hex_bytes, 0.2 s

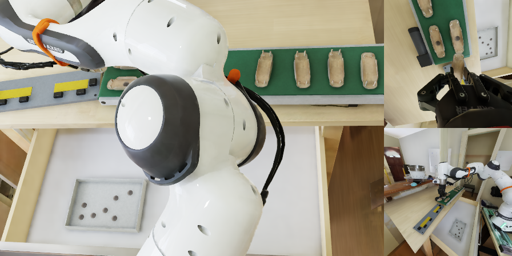R -381 739 642, 0 100 2, -37 2 -93, 32. Camera 848, -15 85 50, 98 17 0

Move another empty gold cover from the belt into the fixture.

5CD84189A7FD8005BCD3E
